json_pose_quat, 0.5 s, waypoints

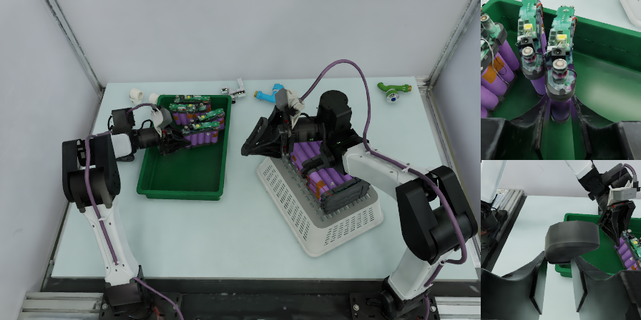R 314 23 264, -9 100 0, 100 9 -1, 26. L 482 233 62, 37 -90 -23, -93 -37 -3, 21. Camera -177 4 963, 54 6 -84, 2 -100 -6
{"right": {"position": [0.314, 0.023, 0.264], "rotation": [0.524, -0.479, -0.522, -0.474], "gripper": 0.026}, "left": {"position": [0.482, 0.233, 0.062], "rotation": [0.338, 0.643, -0.449, 0.521], "gripper": 0.021}}

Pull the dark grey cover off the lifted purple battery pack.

{"right": {"rotation": [0.524, -0.479, -0.522, -0.473], "gripper": 0.000}, "left": {"position": [0.462, 0.241, 0.069], "rotation": [0.358, 0.669, -0.426, 0.492], "gripper": 0.036}}
